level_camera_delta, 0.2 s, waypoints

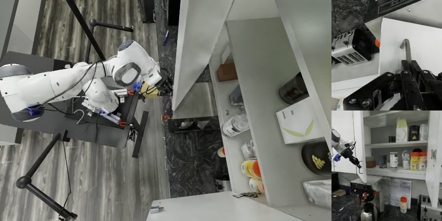R 36 833 367, 56 79 -24, 38 1 93, 9. Camera 1421, 0 95 31, 100 0 0

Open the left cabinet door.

R469500524501506500491
